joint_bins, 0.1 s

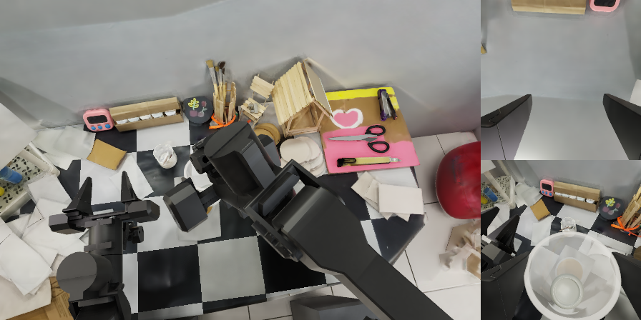R joints 38 87 87 -44 -2 13, 331 38 265, 55 47 -69, 50 -85 -18, 73. L joints 1 75 15 60 1 175, 367 236 182, 100 1 0, -1 100 -9, 66. Camera 149 4 750, 37 -5 -93, -13 -99 0

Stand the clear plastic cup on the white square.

132 121 110 142 128 125 213 128 128 128 128 128 128 202
